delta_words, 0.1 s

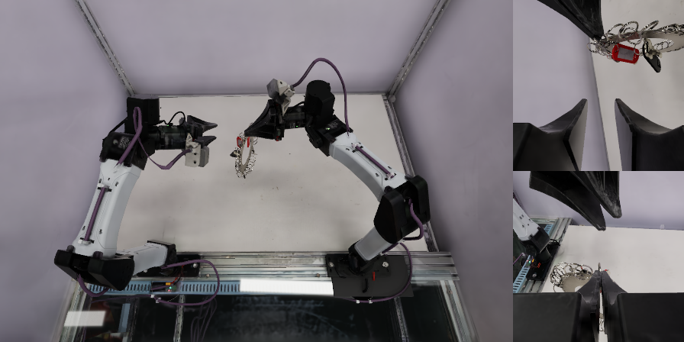R -29 603 464, -99 1 -12, -12 1 99, 2. L -125 596 456, 88 37 29, -15 80 -58, 30. Camera 951, -1 87 49, 100 1 0

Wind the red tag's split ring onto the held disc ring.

R left 29 down 21 away 3 cw 2 tipright 1 close 2 L left 37 down 14 tipnear 11 ccw 11 tipright 1 close 1
